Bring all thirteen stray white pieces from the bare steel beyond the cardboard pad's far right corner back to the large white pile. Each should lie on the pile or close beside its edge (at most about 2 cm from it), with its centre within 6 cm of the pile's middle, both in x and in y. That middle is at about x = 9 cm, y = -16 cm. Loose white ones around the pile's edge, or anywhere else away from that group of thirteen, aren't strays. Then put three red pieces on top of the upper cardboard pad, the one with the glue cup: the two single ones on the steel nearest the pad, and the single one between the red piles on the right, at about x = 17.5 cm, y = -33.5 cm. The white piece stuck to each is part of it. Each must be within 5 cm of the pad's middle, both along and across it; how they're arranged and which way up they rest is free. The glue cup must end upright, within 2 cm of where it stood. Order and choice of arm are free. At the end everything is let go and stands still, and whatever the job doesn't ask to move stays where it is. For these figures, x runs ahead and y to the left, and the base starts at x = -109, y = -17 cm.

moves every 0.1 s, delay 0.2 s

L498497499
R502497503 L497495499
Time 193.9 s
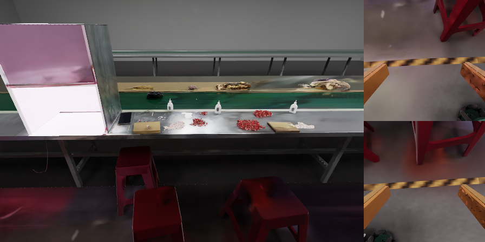C528 R605725320500588547600501496072e610648209 L397726307501586552600499499072e389646195 E500529

R502497503 L487480497496501501500
R502498502 L477466495494502501500
L468451495494503501500
L463443492493503501500
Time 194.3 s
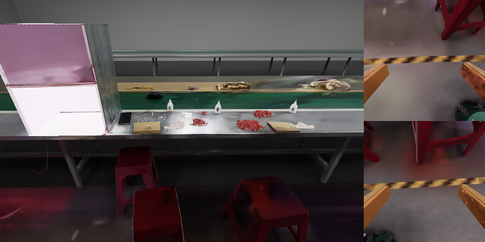C528 R605725320500588547600501496072e610648209 L392717306501588548600499500072e383645195 E500529

L460439493492503501500
L459438493492503501500
L459437494493503502500
L458438493493503502500
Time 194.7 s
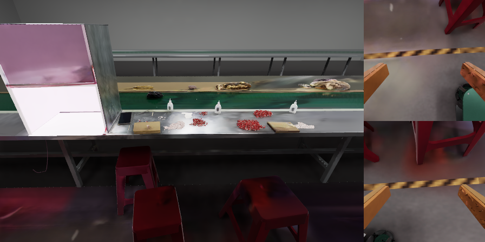C528 R605725320500588548600501496072e610648209 L376692301503593536600498497072e364639200 E500529

L458438494492502502500
L457437494492502502500
L457436495493502502500
L457436494493502502500
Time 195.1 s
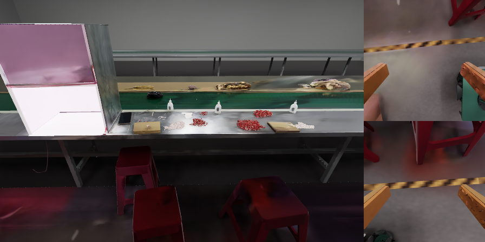C528 R605725320500588548600501496072e610648209 L359667296502597524600499494072e345630210 E500529

L457436494493502501500
L457436494493502501500
L457436494493502502500
L458436494493502502500
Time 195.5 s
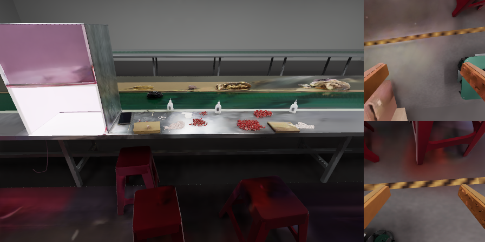C528 R605725320500588548600501496072e610648209 L342641292502599512600499491072e331616223 E500529

L464445495494501501500
L470454495495501501500
L481471497497501501500
L491485499
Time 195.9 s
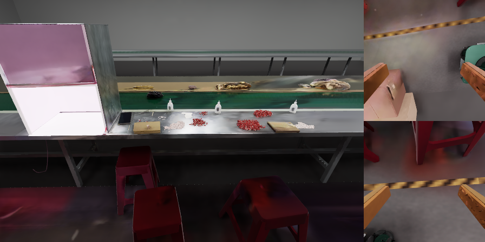C528 R605725320500588548600501496072e610648209 L327619289501600502599500489072e322601231 E500529

L497495500
L498498500
hold
hold
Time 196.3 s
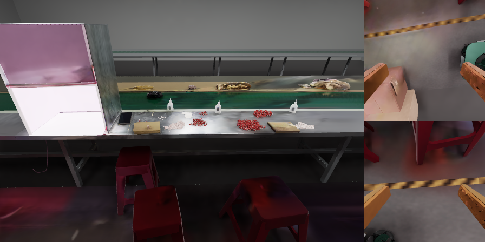C528 R605725320500588548600501496072e610648209 L325615289500600502599500489072e320597234 E500529

B505500494
B510500489
B515499484
B518499483
B519499481
B519498481
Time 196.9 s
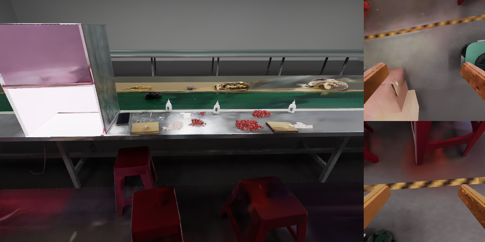C529 R607723319501588548600501496072e612646208 L326613288500600501599500489072e322595232 E500529

B519498481
B519498481
B520498481
B520498481
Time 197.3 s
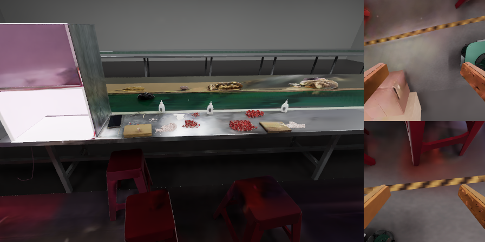C529 R606723317501588548600501496072e610646206 L325613288500600501599500488072e320595233 E500529

B520498482
B520498482
B519498482
B519497481
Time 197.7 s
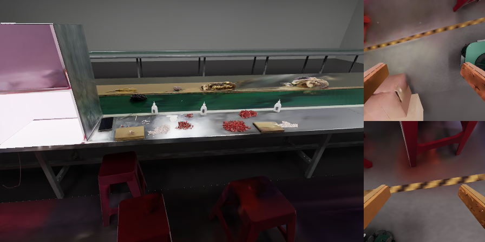C528 R604718316501588548600501496072e609641205 L323608286500600501599500488072e318590230 E500529

B519497481
B519497481
B520498481
B520498481
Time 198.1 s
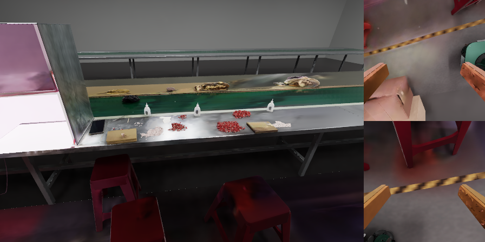C529 R609720318501588548600501496072e613643207 L328610288500600501599500488072e323592232 E500529

B520498481
B519498481
B519498481
B519498481
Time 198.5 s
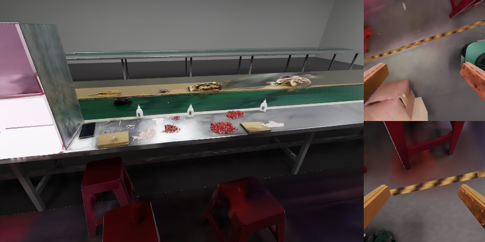C529 R605724319500588548600501497072e611647208 L325614286500600501599500489072e321596231 E500529

B519498481
B520498481
B520497481
B520497481
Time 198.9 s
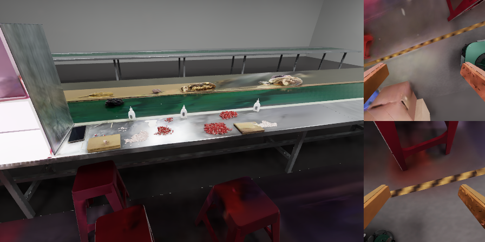C529 R606723319500588548600501497072e612646208 L325613287500600501599500489072e321595231 E500529

B520497481
B519498482
B519498482
B519498481
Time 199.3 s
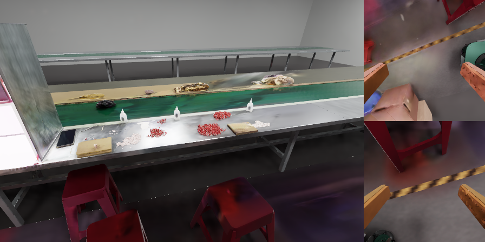C529 R601723322500588548600501496072e606646211 L320613290500600501599500489072e316595235 E500529

B520498481
B520498481
B520498481
B520498481
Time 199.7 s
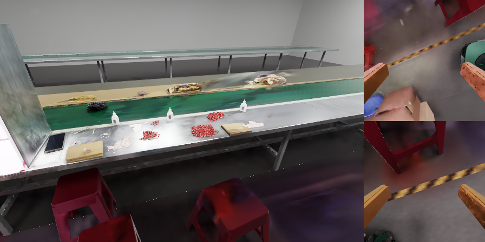C528 R604721323501588548600501496072e609644212 L324611293500600501599500488072e319593237 E500529

B519498481
B519498481
B519498481
B520498481
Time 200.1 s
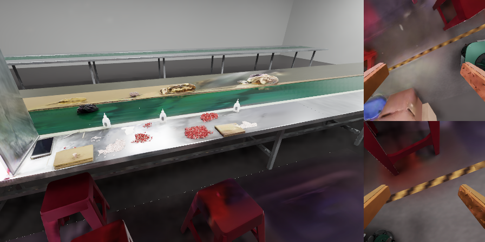C529 R608723319501588548600501496072e613646208 L328613289500600501599500488072e323595233 E500529

B520498481
B520498481
B520498482
B520498482
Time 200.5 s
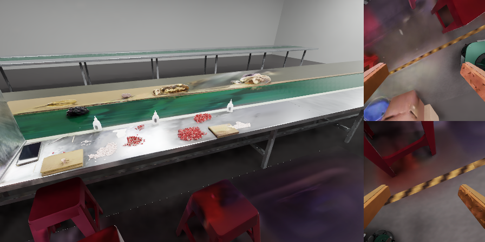C529 R606722319500588548600501496072e611645208 L325612287500600501599500489072e321594232 E500529

B520498481
B520498481
B520498481
B519498481
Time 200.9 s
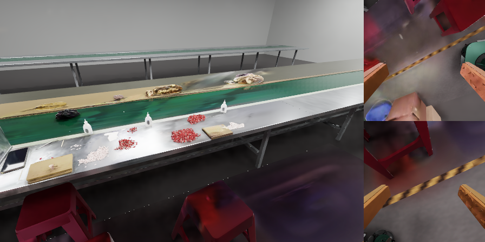C529 R606723319501588548600501495072e610646208 L325613292500600501599500487072e320595236 E500529

B519498481
B519498481
B520498481
B520498481
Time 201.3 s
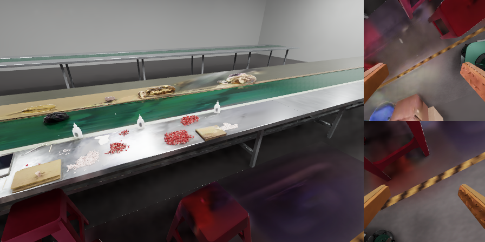C529 R604725317501588548600501496072e609648206 L324615288500600501599500488072e319597233 E500529

B520498481
B520498481
B520498481
B520498482
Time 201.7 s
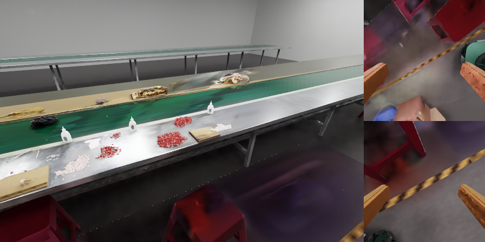C528 R604719320501588548600501496072e609642210 L324609289500600501599500489072e319591234 E500529

B520498482
B520498481
B519498481
B519498481
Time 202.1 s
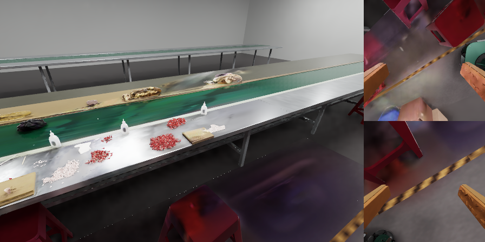C529 R605725316501588548600501495072e610648205 L325615287500600501599500488072e320597232 E500529

B519498481
B520498481
B520498481
B520499481
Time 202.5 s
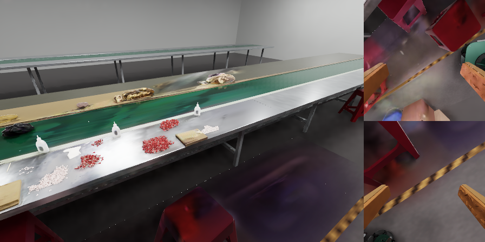C529 R607722317501588548600501496072e612645206 L327612287500600501599500488072e322594231 E500529

B520499481
B520499481
B520498482
B520498482
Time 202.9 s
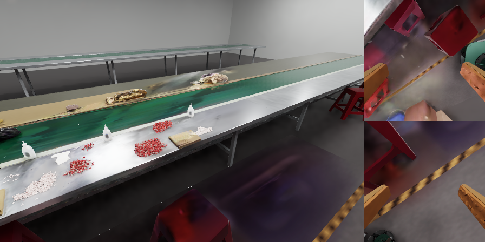C528 R605721323500588548600501497072e610644212 L324611290500600501599500489072e320593234 E500529

B520498481
B520498481
B520498481
B520498481
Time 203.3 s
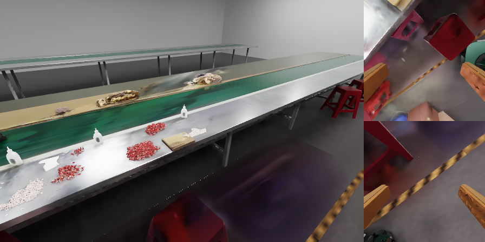C529 R607724321500588548600501497072e613647210 L327614287500600501599500490072e323596232 E500529

B520498481
B520499481
B520499481
B520499481
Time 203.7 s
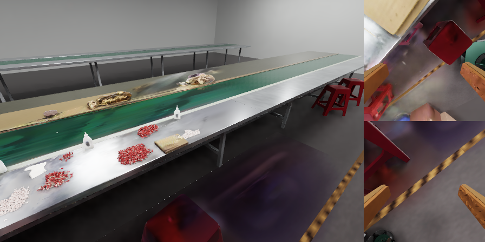C529 R602721318501588548600501496072e608644207 L322611287500600501599500489072e317593232 E500529

B520499481
B519498481
B519498481
B519498481
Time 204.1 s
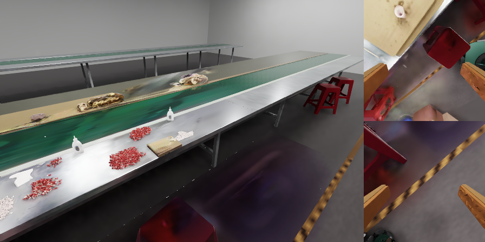C529 R605722321501588548600501496072e611645210 L325612290500600501599500489072e320594234 E500529

B520498482
B520499481
B520499481
B520499481
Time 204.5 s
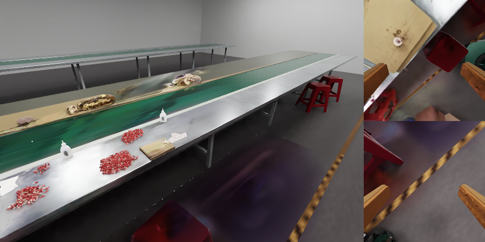C529 R607723318501588548600501496072e611646207 L326613288500600501599500488072e321595233 E500529

B520499481
B520498481
B520498481
B520498482
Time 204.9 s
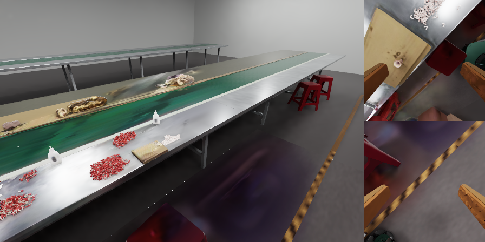C529 R604721320500588548600501496072e610644209 L324611288500600501599500489072e320593233 E500529

B520499482
B515499487
B510500492
B505500495
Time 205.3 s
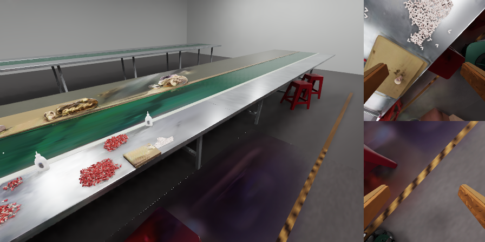C529 R605726321500588548600501497072e611649210 L325616287500600501599500490072e321598230 E500529

hold
hold
hold
hold
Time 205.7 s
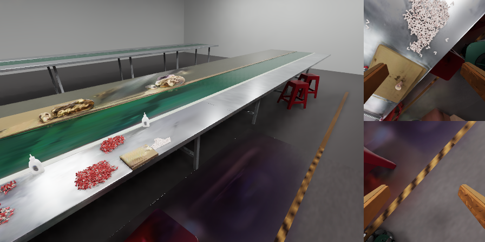C528 R600719325500588548600501497072e606642214 L320609291500600501599500490072e316591235 E502531

E814601
E814601
E772559
E702514
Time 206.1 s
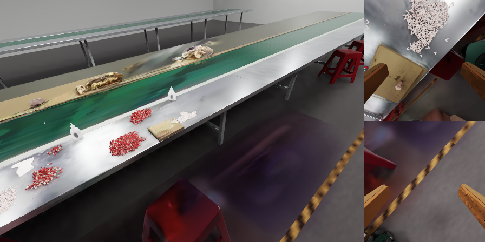C537 R613721302507588547599501484072e604644191 L331611307500600501597500476072e319593252 E521540

E630501
E559500
E513500
hold
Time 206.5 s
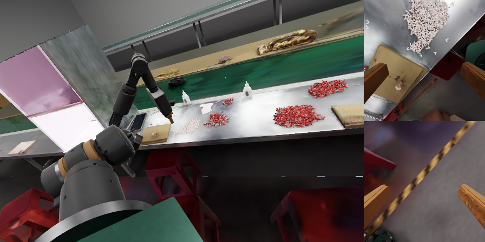C535 R619720193540588525550501414072e528643129 L442610413501600501544500410072e393592387 E561549

hold
L500502504499500501460
L499503509499500501460
L494508527500501500460
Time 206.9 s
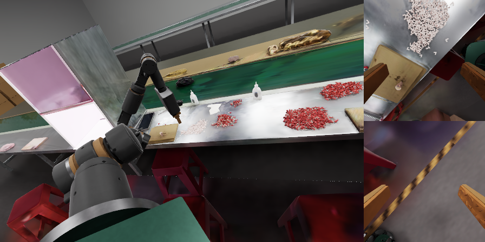C534 R616720187542588523546501411072e523643128 L450610416500600500539500408063e400591392 E563549

L490514543500501500460
L487517551499500501461
L486518556499500501472
L486519558500500501484
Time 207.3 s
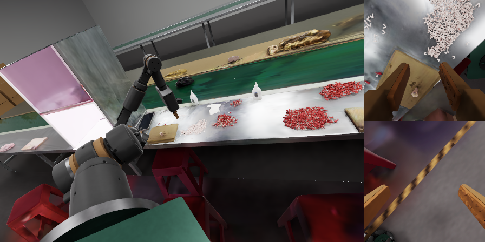C534 R616720187542588523546501411072e523643128 L447615432501600499537499407017e399588393 E563549

L486518558500501501495
L487518553
L488517548
L492516531
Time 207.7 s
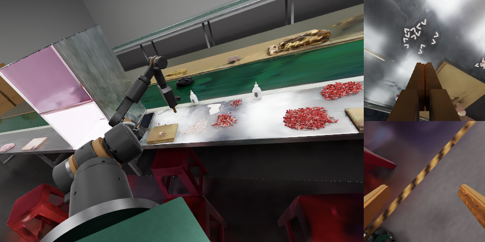C534 R616720187542588523546501411072e523643128 L442624456500600499536499407000e401580397 E563549

L496514516
L500512504
L501510497
L501506497
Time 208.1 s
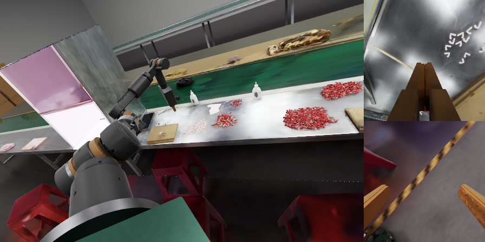C534 R616720187542588523546501411072e523643128 L439629465499600499536500407000e403575400 E563549

L501503498
hold
hold
hold
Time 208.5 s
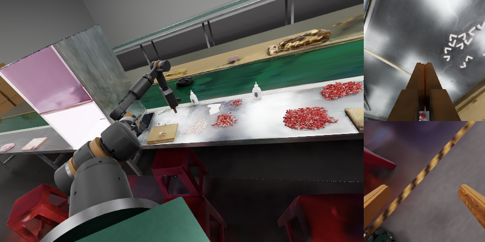C534 R616720187542588523546501411072e523643128 L440631464499600499536500407000e403577399 E563549

hold
L500502500
L500504499
L500509499
L500512499
L501510495
L502506492
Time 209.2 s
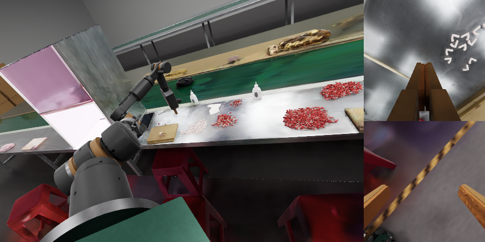C534 R616720187542588523546501411072e523643128 L440634464499600499536500407000e403579399 E563549

L505503487
L507501482
L508501478
L509501476
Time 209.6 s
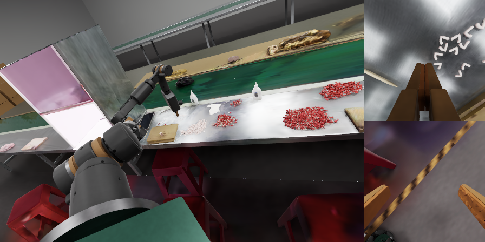C534 R616720187542588523546501411072e523643128 L442635459500600500536500407000e401583396 E563549

L509502475
L509502475
L510501474
L510500475
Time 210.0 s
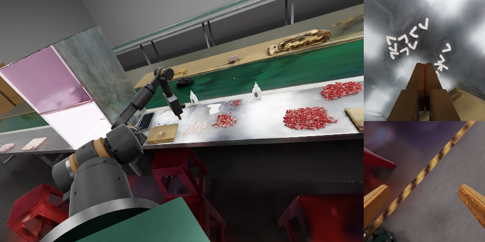C534 R616720187542588523546501411072e523643128 L446635449499600500536500407000e399589393 E563549

L510501475
L509501475
L509501475
L509501476
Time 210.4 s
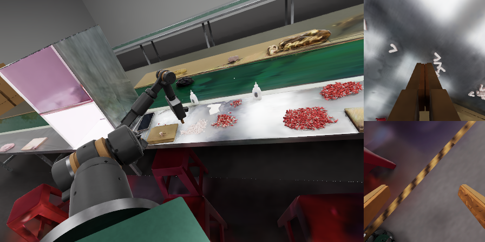C534 R616720187542588523546501411072e523643128 L450635438499600500536500407000e398594390 E563549

L507501482
L505500487
L503498493
L501497498
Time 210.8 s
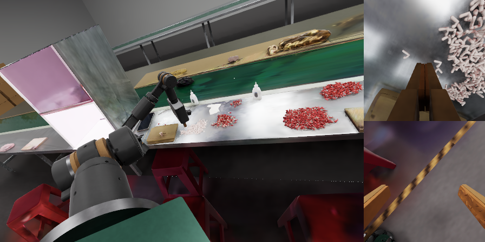C534 R616720187542588523546501411072e523643128 L453635430500600500536500407000e398597388 E563549

L497489509500499499500
L494482518
L488486538500496500500
L483492554500494500500
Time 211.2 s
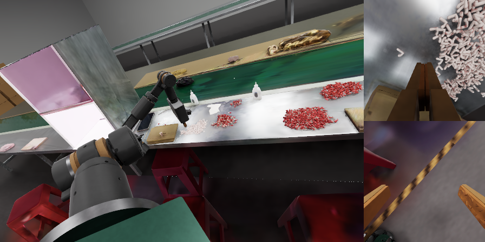C534 R616720187542588523546501411072e523643128 L452632433500600499537499407000e399595390 E563549

L480496560501494500500
L479498561501494500500
L484498547500495500500
L489497534500496500500
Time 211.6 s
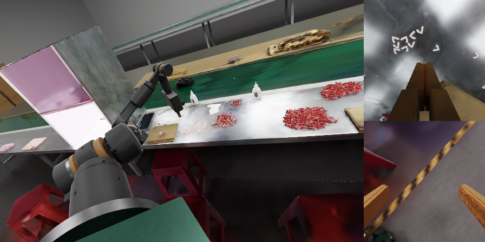C534 R616720187542588523546501411072e523643128 L444631457500600499544499410000e402584396 E563549

L495500517
L500502503
L502505498
L502505497
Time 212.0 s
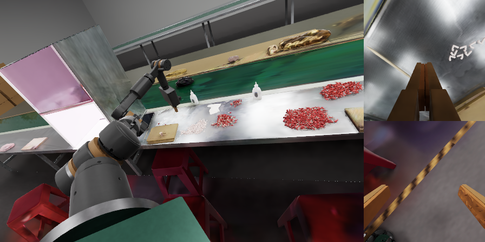C534 R616720187542588523546501411072e523643128 L441631466500600500548500412000e405577400 E563549

L501503498
hold
hold
hold
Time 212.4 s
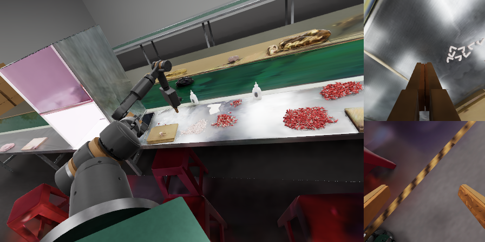C534 R616720187542588523546501411072e523643128 L442632465500600500547499412000e405578399 E563549

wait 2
L501503499
L501504499500502500500
L502507498500503500500
L502510498500503500500
L503509495
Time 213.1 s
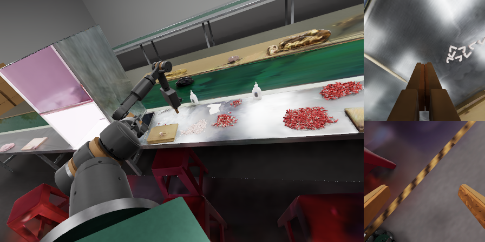C534 R616720187542588523546501411072e523643128 L442633464500600500546499411000e405579399 E563549

L503505492
L506503487
L508501483
L510501479
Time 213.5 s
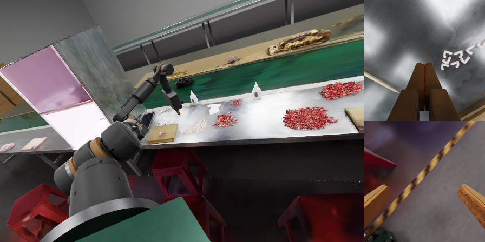C534 R616720187542588523546501411072e523643128 L444635461500600500544500410000e404582398 E563549

L511501477
L512501476
L512501475
L512501475
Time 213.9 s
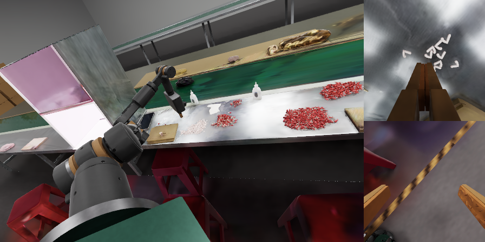C534 R616720187542588523546501411072e523643128 L449635452500600500544500410000e402588395 E563549

L512501475
L512501476
L511501476
L510501479
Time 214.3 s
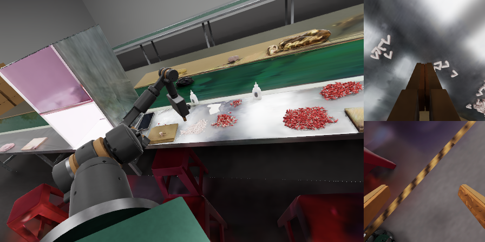C534 R616720187542588523546501411072e523643128 L454635442500600500544500410000e401593392 E563549

L508501483
L505500490
L502500496
L499493503
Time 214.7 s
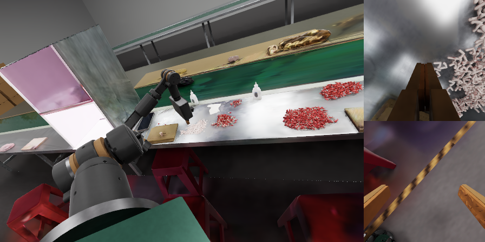C534 R616720187542588523546501411072e523643128 L457635435501600500544500410000e402595391 E563549

L498485507
L491485526500498500500
L485488544500496500500
L480492556500495500500
